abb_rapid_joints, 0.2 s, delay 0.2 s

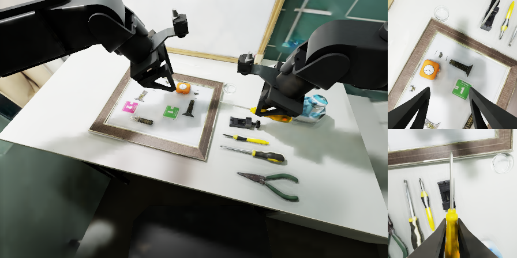R joints -79 49 95 -124 -77 -9 68, 449 -131 70, 10 23 -97, 92 -38 1, 16. L joints 72 -42 -80 103 79 -21 -62, 521 80 95, 6 -50 -87, -98 -17 3, 52. Torso joints 140. Base. Camera 216 25 393, 49 0 -87, -1 -100 0
T_ROB_R: MoveAbsJ [-79.2,48.9,95.0,-123.9,-77.3,-8.8,68.5], vmax, fine, tool0;
T_ROB_R: g_MoveTo 15.5;
T_ROB_L: MoveAbsJ [72.3,-42.3,-79.7,102.9,79.1,-20.7,-61.9], vmax, fine, tool0;
T_ROB_L: g_MoveTo 51.6;
Set_torso [140.0];
Set_base [0.0,0.0,0.0];

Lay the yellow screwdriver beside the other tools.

T_ROB_R: MoveAbsJ [-78.7,59.6,96.1,-129.7,-75.4,-4.4,66.9], vmax, fine, tool0;
T_ROB_R: g_MoveTo 0.0;
T_ROB_L: MoveAbsJ [70.7,-41.3,-79.6,107.3,78.6,1.9,-66.5], vmax, fine, tool0;
T_ROB_L: g_MoveTo 52.6;
